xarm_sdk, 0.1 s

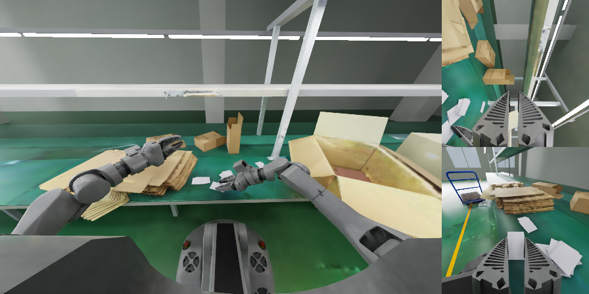R 259 31 72, 26 77 -57, 95 -33 -1, 45. L 304 224 326, 85 -53 0, 0 0 100, 23. Base. Head 0 30. Camera -236 26 609, 86 0 -51, 0 -100 0
right.set_servo_cartesian([259.0, 30.7, 72.1, -179.3, -54.9, 70.4])
right.set_gripper_position(318)
left.set_servo_cartesian([304.1, 223.9, 326.3, 90.0, 0.1, 57.7])
left.set_gripper_position(164)
base.move(0.0, 0.0, 0.0)
head.move(0.0, 30.4)

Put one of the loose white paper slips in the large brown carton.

right.set_servo_cartesian([268.8, 15.5, 79.4, -179.8, -55.6, 68.0])
right.set_gripper_position(299)
left.set_servo_cartesian([304.1, 223.9, 326.2, 90.1, 0.1, 57.8])
left.set_gripper_position(174)
head.move(0.0, 30.2)
